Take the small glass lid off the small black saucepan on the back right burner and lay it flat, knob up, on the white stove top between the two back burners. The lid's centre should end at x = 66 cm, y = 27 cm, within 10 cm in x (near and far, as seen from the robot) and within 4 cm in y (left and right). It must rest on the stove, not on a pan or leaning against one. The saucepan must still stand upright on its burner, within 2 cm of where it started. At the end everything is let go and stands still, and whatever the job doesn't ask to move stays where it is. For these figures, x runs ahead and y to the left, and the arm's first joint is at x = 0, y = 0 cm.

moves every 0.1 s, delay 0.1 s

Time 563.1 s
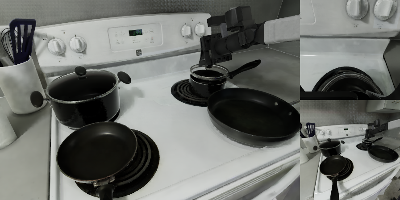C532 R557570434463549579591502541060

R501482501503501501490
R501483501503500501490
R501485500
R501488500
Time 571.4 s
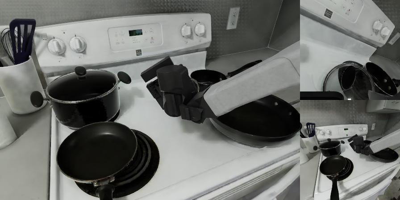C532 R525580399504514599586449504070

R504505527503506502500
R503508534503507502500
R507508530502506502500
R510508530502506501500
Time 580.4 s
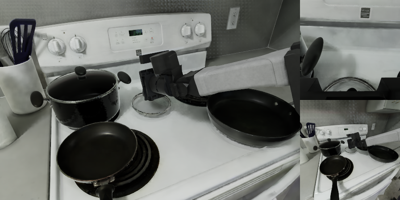C532 R499589409458536583590501544032

R501519497
R501513498499500499532
R501511497499500499532
R501511497498500499530
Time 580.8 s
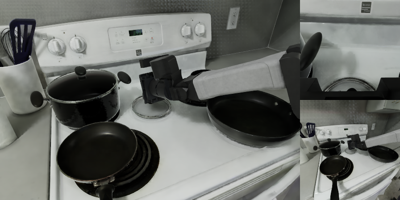C532 R499591409458536583590502544043

R503514497497500498509
R503514497497500497500
R503514497497500497500
R503513497498500498500
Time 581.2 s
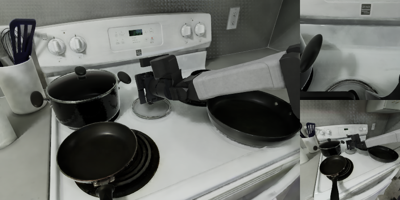C532 R499591409458536583590502544063

R502511498
R502510498
R501495497
R502482496
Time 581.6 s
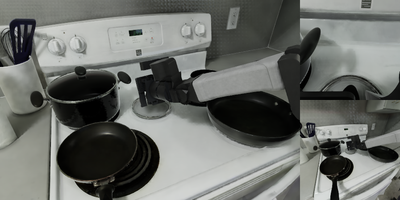C532 R499594408459538583590501544063

R505464490499500499500
R508447484498500499500
R512433474497499499500
R510420468499499502500
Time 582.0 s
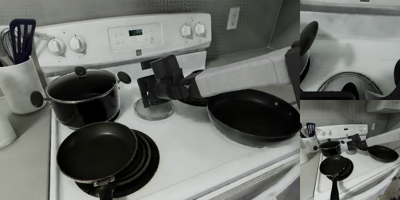C532 R503594405462546580590498544063

R502425476502499505500
R500428477503500507500
R505441475501500505500
R507457480
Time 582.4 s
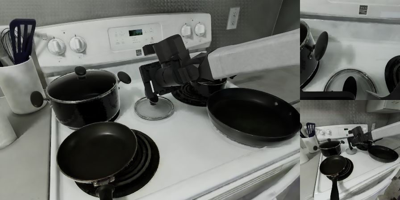C532 R506580397461549578589499545063

R503463490502501504500
R500466496504501504500
R500467497504501504500
R500466497504501504500
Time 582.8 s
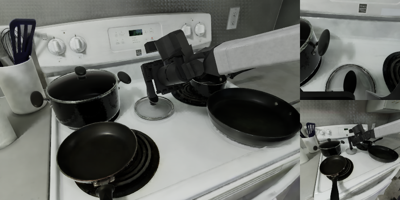C532 R507579394462551577589500545063

R500466497504501504500
R499468498504501504500
R499474499503500503500
R500486499
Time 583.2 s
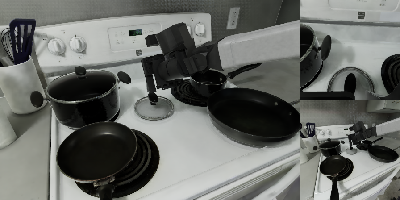C532 R507572393461548578590501544063

R500498500
R500504501
R500504501
R499504501
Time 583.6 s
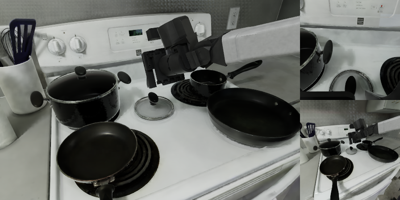C532 R507569393460547579590502544063

R499503501
R499503501
R499503501
R499503501
R499503501
R499502501
R499502501
R499502501
R499502501
R499502501
R499502501
R499502501
R499503501
R500503501
R500504500
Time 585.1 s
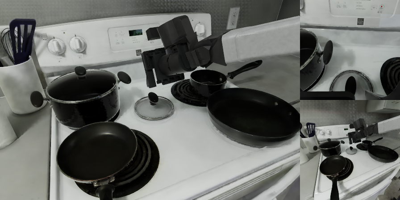C532 R507569393460547579590502544063

R500502500
hold
hold
hold
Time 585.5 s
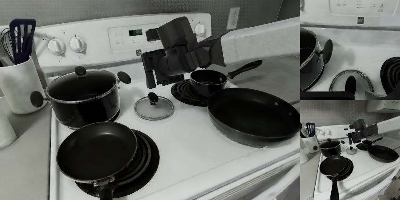C532 R507570393460548579590501544063

hold
hold
hold
hold
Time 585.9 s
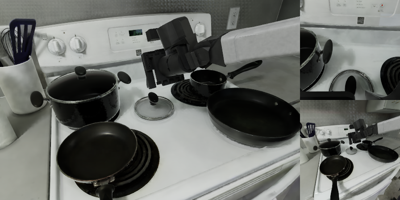C532 R507570393460548579590501544063

hold
hold
hold
hold
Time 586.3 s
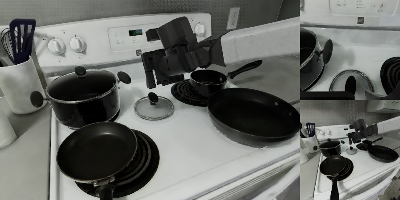C532 R507570393460548579590501544063

hold
hold
hold
hold
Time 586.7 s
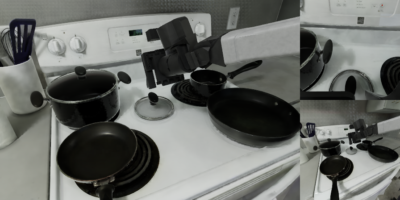C532 R507570393460548579590501544063

done
